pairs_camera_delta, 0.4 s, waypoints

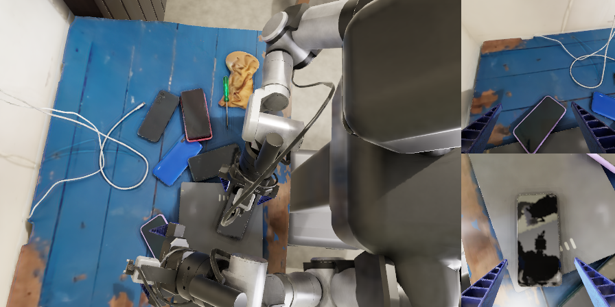R 33 121 844, -19 65 74, -93 -36 8, 97. L -194 232 683, -80 -5 60, 22 -95 21, 103. Camera 917, 1 -22 -97

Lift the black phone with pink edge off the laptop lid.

R: position x=-5 y=+25 z=+37 rotation rx=-0.2 ry=-0.1 rz=-0.1 grip=+1
